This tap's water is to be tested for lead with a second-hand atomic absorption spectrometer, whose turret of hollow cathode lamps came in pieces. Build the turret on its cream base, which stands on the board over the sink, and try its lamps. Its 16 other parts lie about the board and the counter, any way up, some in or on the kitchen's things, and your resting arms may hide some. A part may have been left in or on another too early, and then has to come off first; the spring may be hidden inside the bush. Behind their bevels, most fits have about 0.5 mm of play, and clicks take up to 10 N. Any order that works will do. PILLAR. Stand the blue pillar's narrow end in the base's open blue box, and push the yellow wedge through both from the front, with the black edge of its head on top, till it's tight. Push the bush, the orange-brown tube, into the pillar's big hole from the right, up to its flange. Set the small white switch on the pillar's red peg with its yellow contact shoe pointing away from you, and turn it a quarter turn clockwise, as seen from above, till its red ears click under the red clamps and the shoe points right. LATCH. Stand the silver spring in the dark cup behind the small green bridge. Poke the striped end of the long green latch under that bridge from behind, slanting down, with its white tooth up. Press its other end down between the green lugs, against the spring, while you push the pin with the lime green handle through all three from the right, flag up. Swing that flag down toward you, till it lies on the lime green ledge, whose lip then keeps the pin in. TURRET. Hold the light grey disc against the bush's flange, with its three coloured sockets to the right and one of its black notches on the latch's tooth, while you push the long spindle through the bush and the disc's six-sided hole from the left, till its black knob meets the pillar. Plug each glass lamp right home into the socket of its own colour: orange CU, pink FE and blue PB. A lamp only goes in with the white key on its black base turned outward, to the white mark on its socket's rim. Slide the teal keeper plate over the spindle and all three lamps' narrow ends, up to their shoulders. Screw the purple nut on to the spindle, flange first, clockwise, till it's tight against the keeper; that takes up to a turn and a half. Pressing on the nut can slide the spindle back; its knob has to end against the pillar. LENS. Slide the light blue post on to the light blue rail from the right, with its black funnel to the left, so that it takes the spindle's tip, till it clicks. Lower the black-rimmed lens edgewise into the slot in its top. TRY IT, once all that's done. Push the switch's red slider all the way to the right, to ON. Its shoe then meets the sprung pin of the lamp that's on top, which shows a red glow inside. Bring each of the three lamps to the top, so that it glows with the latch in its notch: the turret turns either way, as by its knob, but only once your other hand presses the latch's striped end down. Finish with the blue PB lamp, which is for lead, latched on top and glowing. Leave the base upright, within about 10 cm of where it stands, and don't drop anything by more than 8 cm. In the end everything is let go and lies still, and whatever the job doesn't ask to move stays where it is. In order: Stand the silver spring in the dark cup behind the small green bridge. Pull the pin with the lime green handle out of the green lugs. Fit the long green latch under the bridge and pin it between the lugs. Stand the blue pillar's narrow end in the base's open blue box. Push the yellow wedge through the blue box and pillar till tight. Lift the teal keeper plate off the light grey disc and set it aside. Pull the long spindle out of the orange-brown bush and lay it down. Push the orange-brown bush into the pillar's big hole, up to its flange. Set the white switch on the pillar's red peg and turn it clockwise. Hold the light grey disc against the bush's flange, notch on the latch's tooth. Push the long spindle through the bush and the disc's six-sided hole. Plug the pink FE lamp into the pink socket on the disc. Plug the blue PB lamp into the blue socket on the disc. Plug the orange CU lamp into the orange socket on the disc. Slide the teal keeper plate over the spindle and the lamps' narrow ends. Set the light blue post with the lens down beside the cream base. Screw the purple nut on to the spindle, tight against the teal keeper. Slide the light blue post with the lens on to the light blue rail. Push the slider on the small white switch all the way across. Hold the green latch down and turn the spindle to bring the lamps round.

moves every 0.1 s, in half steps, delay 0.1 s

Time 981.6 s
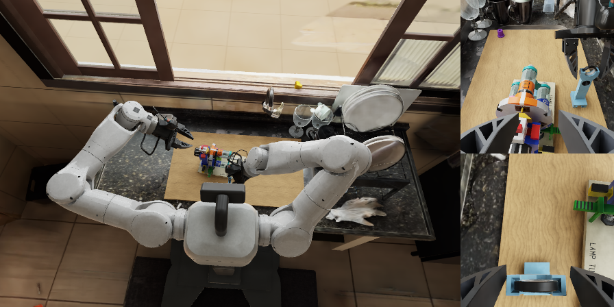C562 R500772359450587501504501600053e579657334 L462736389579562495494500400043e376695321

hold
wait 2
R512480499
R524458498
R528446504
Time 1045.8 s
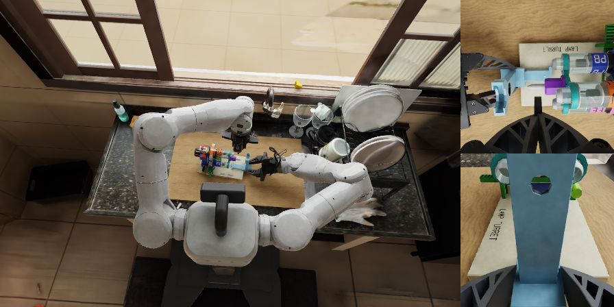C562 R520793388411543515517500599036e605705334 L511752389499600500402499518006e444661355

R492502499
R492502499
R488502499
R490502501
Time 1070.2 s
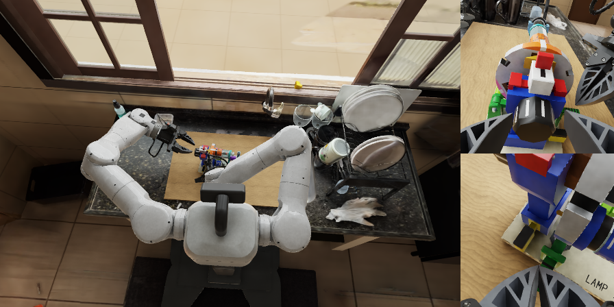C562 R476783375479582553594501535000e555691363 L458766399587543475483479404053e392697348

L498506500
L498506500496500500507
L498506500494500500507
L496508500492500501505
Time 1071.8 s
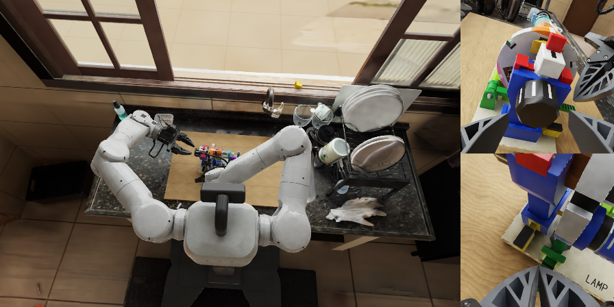C562 R476783375479582553594501535000e555691363 L457771399588537470483465408060e396704353

hold
R500508500500502500500 L508502497
R502514500 L514506495
R504518500500502500500 L518508493
R502516500 L516508493
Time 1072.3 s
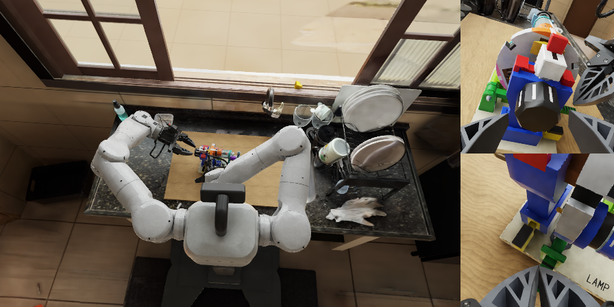C562 R476785375480582553594501534000e554692363 L459772399588537470483465408060e396704353

R500514498502502500500 L512506493
R500512498 L510504495
R502510498 L510504495
R502508500 L510504495
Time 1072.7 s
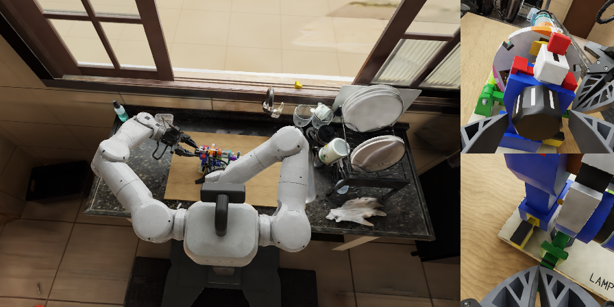C562 R476787375480581554594501534000e553693364 L462773398588537470483465408060e396704353

R502510500 L508504495
R502510500 L508504497
R502508500 L508504497
R502508498 L506504498
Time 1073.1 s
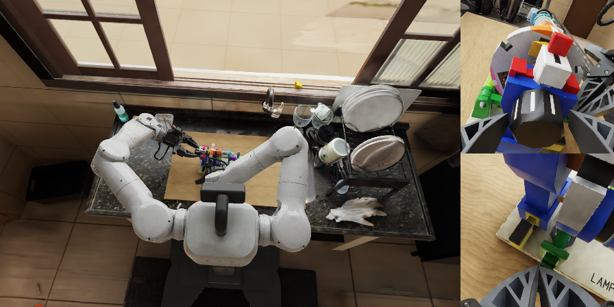C562 R476788375480581555594501534000e552694364 L464773397588537470483465408060e396703353

R502508498 L506504498
R502508498 L506504496
R502506498 L504504496
R502508498 L500502498500500500460
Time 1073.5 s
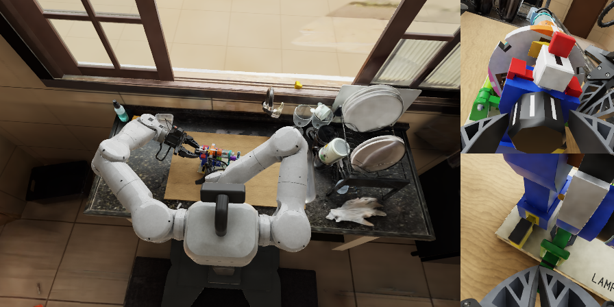C562 R476789375480581555594501533000e552694364 L465774397588537470483465408060e397703353

R502510498 L498500500500500500460
R502512498 L498500500500500500460
R502512498 L498500498500500500460
R502512498 L498500498500500500460
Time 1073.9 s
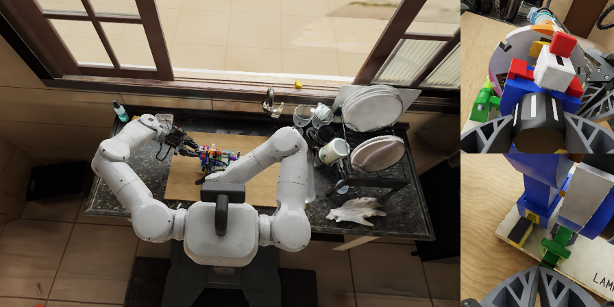C562 R476790375480581555594501533000e552695364 L465774397588537470483465408042e397703353

R502512498 L498500498500500500460
R504512498
R504510498
R504506498
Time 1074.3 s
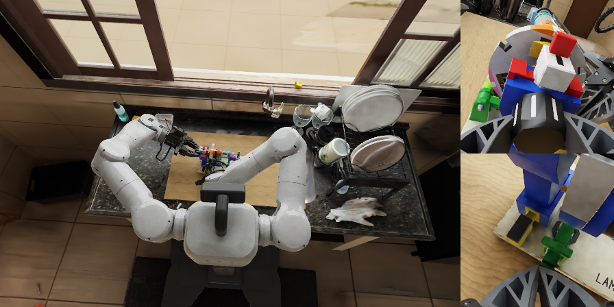C562 R476791375480581555594501534000e551696364 L465774397588537470483465408042e396703353

R504506498
R504506498
R504504498
R502504498
R502504498
R502502498
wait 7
L498500500516500497490
L498500500532500494490
L498500500538500493490
L498500502540500493490
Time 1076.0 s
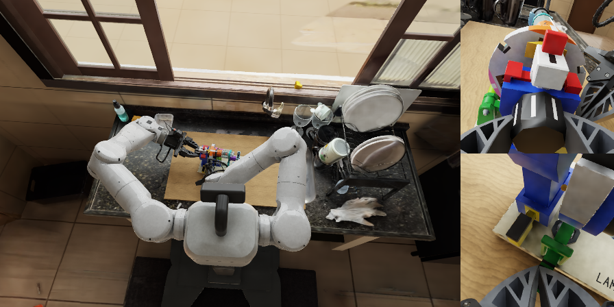C562 R476792375480581555594501533000e551696364 L465774397589538476482480404042e393702350

L498500502540500493490
L498500500538500493490
L498500502538500493490
L498502502538498493490
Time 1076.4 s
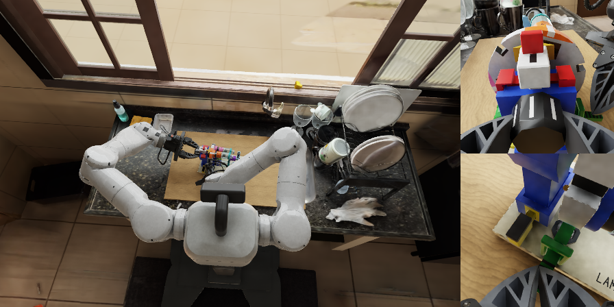C562 R476792375480581555594501533000e551696364 L465774397591538486482509402043e388701345

L498502502538498493490
L498502502538498495490
L498500502538498495490
L498500502538500493490e477522466
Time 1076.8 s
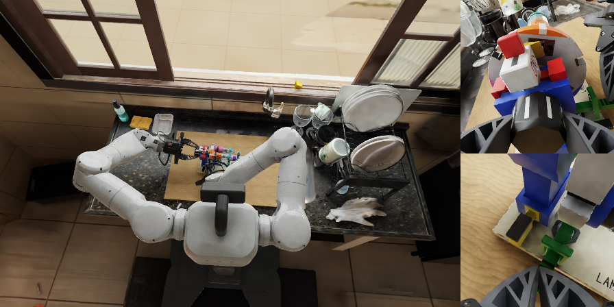C562 R476792375480581555594501533000e551696364 L465774397593537497483537409043e384702339

R502496498 L498498500532500494490e480528469
R502490498 L498500500524498492490
R502484500 L500500502520498495490
R500482502 L500502502518500497490
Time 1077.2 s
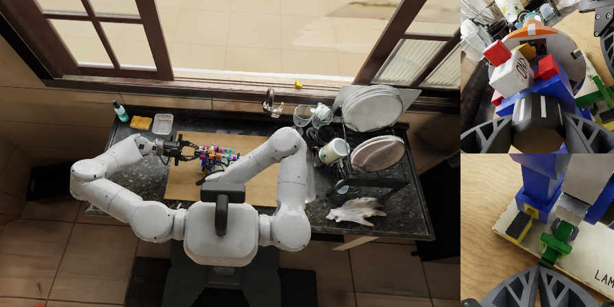C562 R476791375480582554594501533000e552696364 L465774397594532505485556419042e381705334

R498482502 L500500502516500497490
R496482502 L500500502514498497490
R496482504 L500502502514498497490
R496484504 L500500502512500497490
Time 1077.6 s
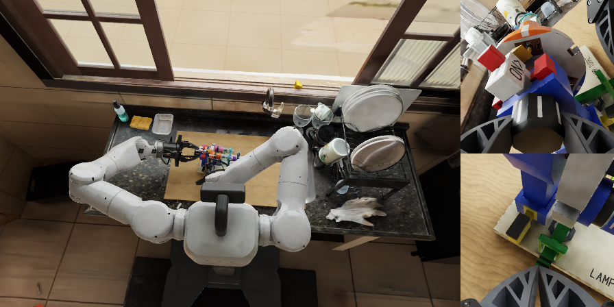C562 R477789374481582554594500533000e553694364 L465774397595530508486566426041e380707332

R496484504 L500500502510500497490e495518488
R496484504 L500500502510500497490e495518486
R496486504 L500502502508498497490
R496486502 L500502502508498497490
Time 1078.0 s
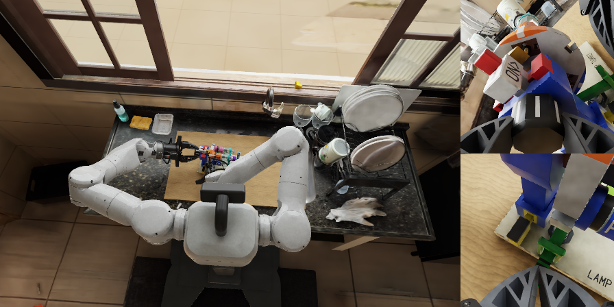C562 R477788374481582554594500533000e553693364 L465774397596528510487571431040e379709330

R496486502 L500500502508498499490
R496486504 L500500502510498499490
R496486504 L500500502510500497490
R496484504 L500500502510500497490
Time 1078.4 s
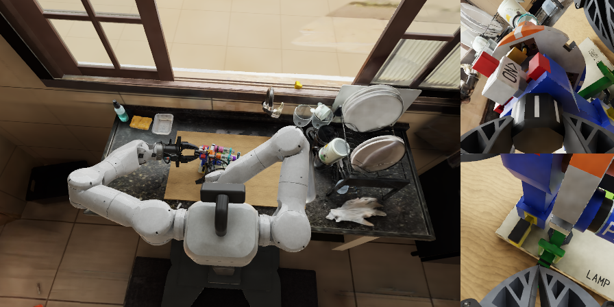C562 R477786374481582554594500533000e553693364 L465774397596526512488576436040e378710329

R496484504 L500500502510500497490
R496484504 L500500502510498497490
R496486502 L500500502510498497490
R496488502 L500500502522500496490
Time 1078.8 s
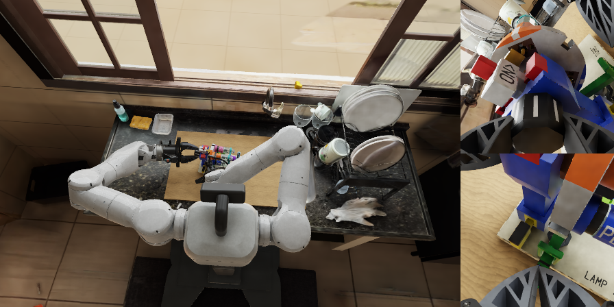C562 R477785374481582554594500533000e554692363 L465774397596524514489580442041e378712328

R498490502 L500500504534500494490
R498492504 L500500504537498491490
R496492504 L500500504537498491490
R496492504 L498500504535498491490
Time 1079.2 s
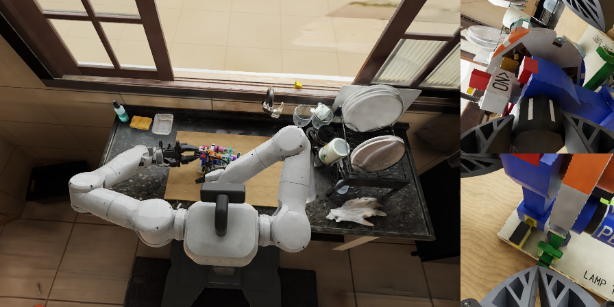C562 R477785374481582554594500533000e554692363 L465773397597515518492592462043e378715327

R496492504 L498500506536498493490
R498494502 L501500508532498494490
L501500510528498494490
L501498510528498494490
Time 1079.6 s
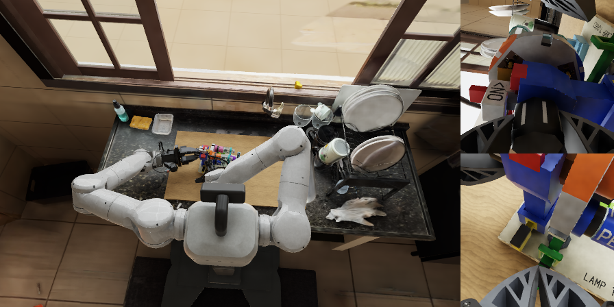C562 R477784375480582554594501533000e554691363 L465774396598506520497599485042e378718327

L501498510528498496490
L501498508526498496490
L501496508528498494490
L500496506528498494490
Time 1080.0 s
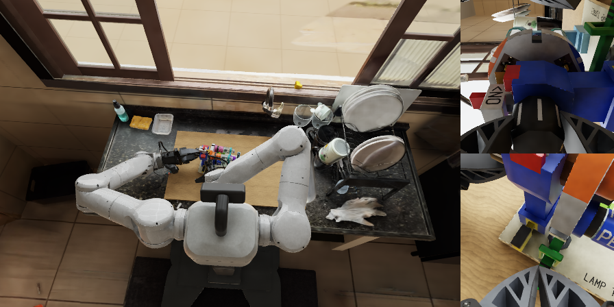C562 R476784375480582554594501533000e554691363 L465774397598499521500600504041e379720328

L500496506528500494490
L500498504516500497490
L500498506
L500496504
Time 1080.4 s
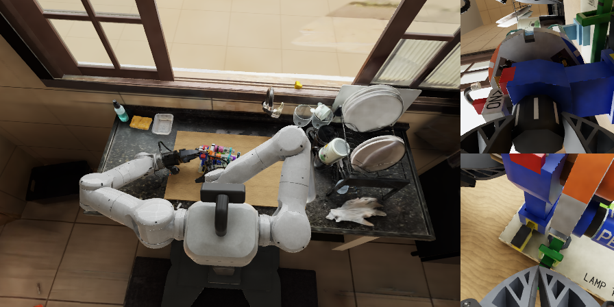C562 R476784375480582554594501533000e554691363 L465773397598494521503599517040e381722330

L500496504
L500496506
L500496506
L500496504
L500498504
L500498504
L500496504
L500496504
L500498504
L500498504
R498514500 L500498504
R498524500500502498500 L500498504
R500524498 L500498504
R500520498 L500496504
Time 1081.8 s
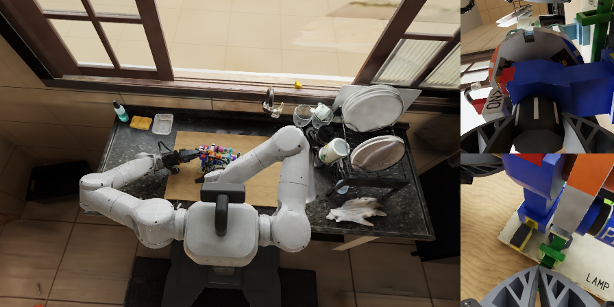C562 R476786375481582555594500533000e553693364 L465773397598494521503598517040e381723330

R500520498 L500498504
R500520498 L500498504
R500518498 L500498504
R500518498 L500498504
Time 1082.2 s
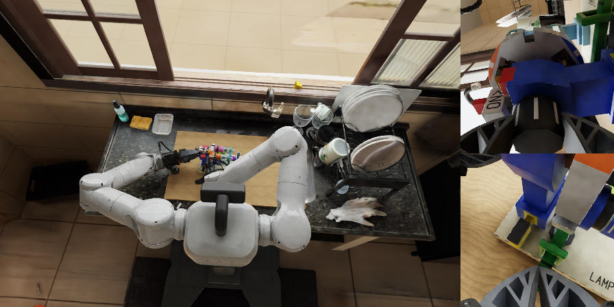C562 R476789375481582555595500532000e552694364 L465773397598494521503598517040e381723330

R500518498 L500498504
R500516498 L500498504
R500510498 L500498504
R500508498 L500498504
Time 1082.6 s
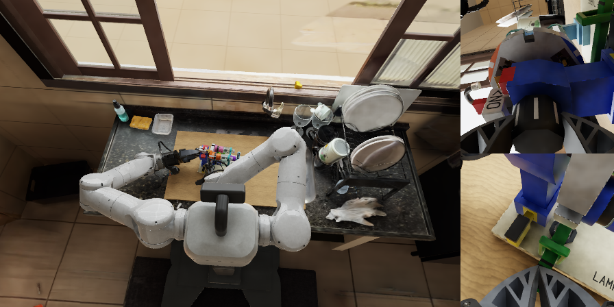C562 R476791375481581555595500532000e551696364 L465773397598494521503598517040e381723330

R500506498 L500498504
R500506498 L500498504
R500506498 L500498504
R500506496 L500498504
R500504496 L500498504
R500504498 L500498504
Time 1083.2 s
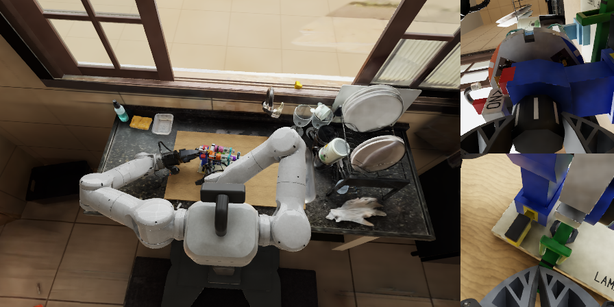C562 R476791375481582555595500532000e551696364 L465773397598494521503598517040e381723330

L500498504
L500498504
L500498504
L500498504
L500498504
L500496504510500497490
L500496504520500495490
L500498504524500494490
L500498502522500496490
L500496502522500496490
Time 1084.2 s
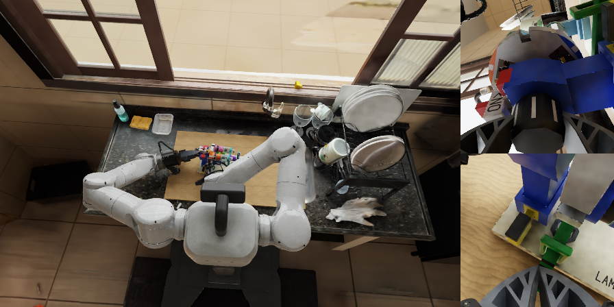C562 R476792375481582555595500532000e551696365 L465773397597489520505595530042e382725332

L500496502522500494490
L500496502514500497490
hold
L500496502
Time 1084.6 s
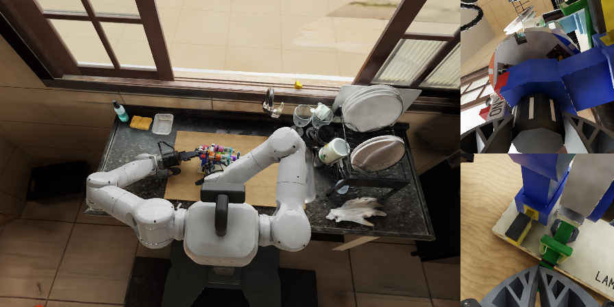C562 R476792375481582555595500532000e551696365 L465773397597485518507591540042e384727333

L500496502
L500496502
L500496502
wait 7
R502504498
R502508498
R502508498
R502508498
R502508498
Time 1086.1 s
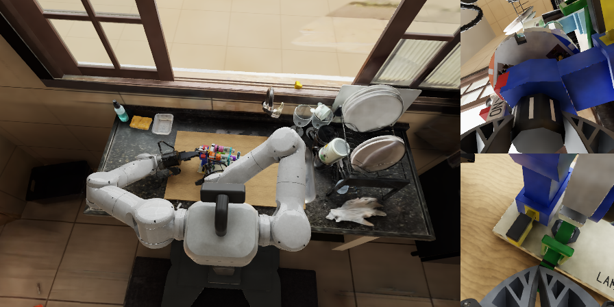C562 R476792375481581555595500533000e551696365 L465773397597485518507591541042e384727333

R502508498
R504506498
R504506498
R504506498
R504506498
R504508498
R504508498
R504506498
R504506498
R504506498
R504504498 L502498502
R504502498 L504498502
R504502498 L504498502
R504502498 L502498502
R504502498 L502498502
L502498502
L502498502
L502498502
L502498502
L502498502
L502498502
L502498502
L502498502
L502498502
L502498502
L502498502
L500498502
L498498502
L496498502
L494498502
L494498502
L496498502
L496498502
L496498502
L496498502
L496498502
L496498502
L496498502
L496498502
L496498502
L496498502
L496498502
L496498502
L498498502500498498515
L500498502500498498515
L500498502482500501512
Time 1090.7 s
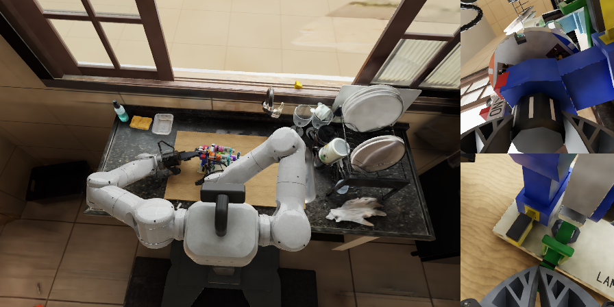C562 R476792375481581555595500533000e551696365 L465773398597484519507591541048e384726333

L504508494464502507500
L501504492461502509500
L501504490461502509500
L501504492463500509500
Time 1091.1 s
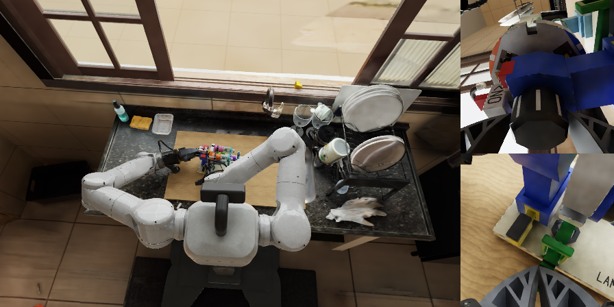C562 R476792375481581555595500533000e551696365 L465773399597492522503598519055e381723331

L501504492462502507500
L501504492460502507500
L501504492460502507500
L501504490460502507500
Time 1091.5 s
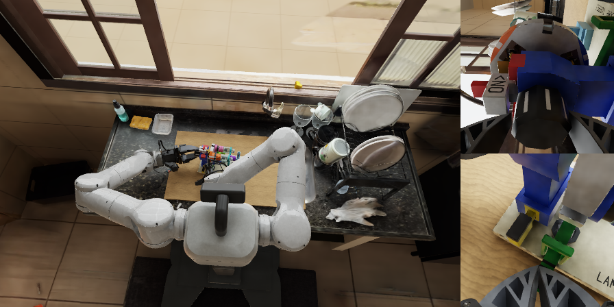C562 R476792375481581555595500533000e551696365 L465773399597503522499600491055e379719328

L501506492461502509500
L503504492461502509500
L503502492462502507500
L503502490462502507500
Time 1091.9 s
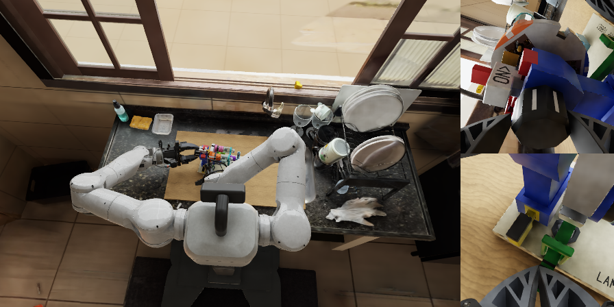C562 R476792375481581555595500533000e551696365 L465773399597515520494593463055e378715327

L501504490460502507500
L501502490462502507500
L503502492463504509500
L505502492462504507500
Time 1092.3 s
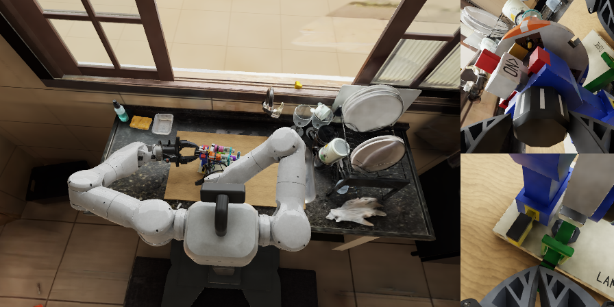C562 R476792375481581555595500533000e551696365 L464774399596524515490578438055e378711328

L504502494462502507500
L503506492461502509500
L503504492463504509500
L503502492463504509500
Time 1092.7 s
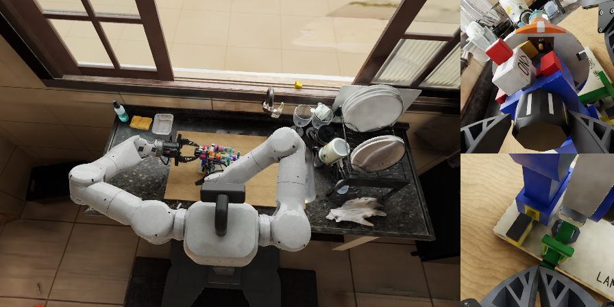C562 R476792375481581555595500533000e551696365 L465774398595532507487557419055e380708332

L502504494463502509500
L502506494462504507500
L501508492460504507500
L501508492476502506500
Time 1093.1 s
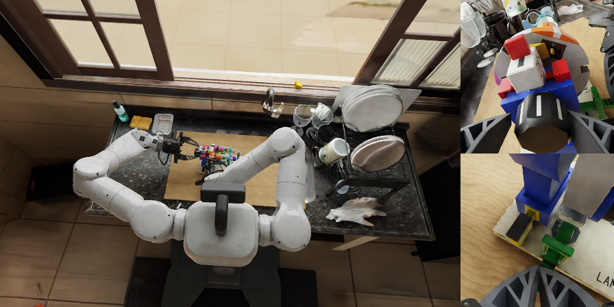C562 R476792375481581555595500533000e551696365 L465773398593537496484531406055e382705337

L501506492494502502500
L501508490
L501508490
L499508490
L499508490
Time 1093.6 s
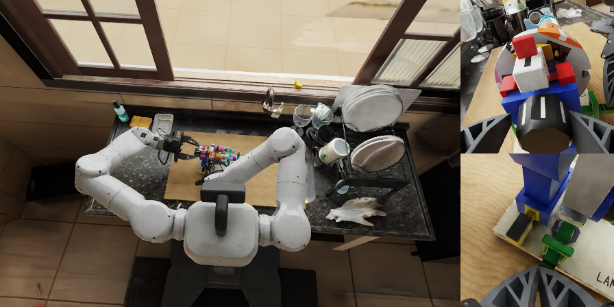C562 R476792375481581555595500533000e551696365 L465773398593537494484526405055e384705339

L499506492
L500504496
hold
hold
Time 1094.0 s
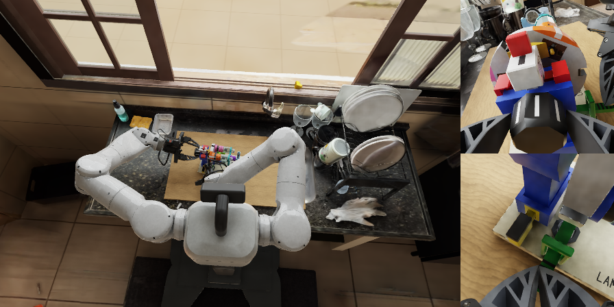C562 R476792375481581555595500533000e551696365 L465774397592538493483525405055e384705339

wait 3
L500502500500500500460
L500500500500500500460
L500500500500500500460
L500500500500500500461
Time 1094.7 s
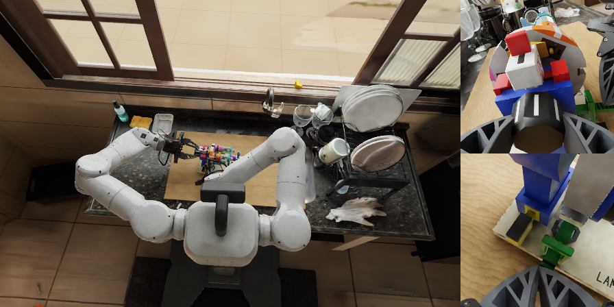C562 R476792375481581555595500533000e551696365 L465774397592538493483525405040e384705339

L500500500500500500461
L500500500500500500461
L502500500
L504500498
L504500500506500500490
L502500500514500499490
L502500500518500497490
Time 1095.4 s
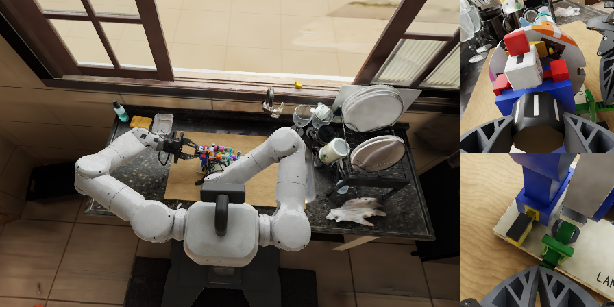C562 R476792375481581555595500533000e551696365 L465774397593538495483528406041e383705338

L502500500516500497490
L502500500516500497490
L502498500516500497490
L502498500516500495490
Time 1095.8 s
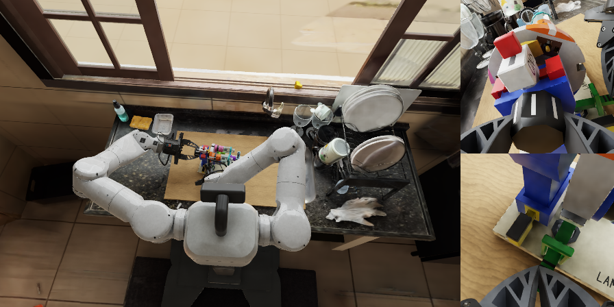C562 R476792375481581555595500533000e551696365 L465774397593536499483540410042e382706336

L502498500518500495490e491516483
L502498500518500497490e489518481
L502498500516500495490
L502498500516500495490
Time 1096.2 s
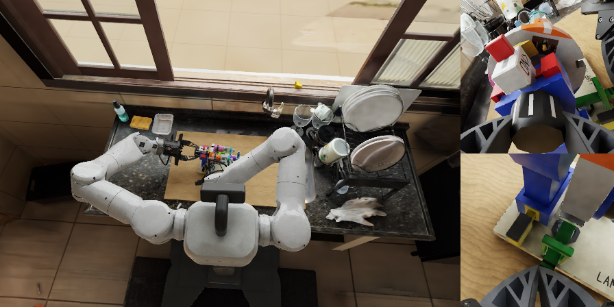C562 R476792375481581555595500533000e551696365 L465774398594534503484551416043e380708333

L502498500518500497490
L502498498518500497490
L502496498516500495490
L502496498510500497490
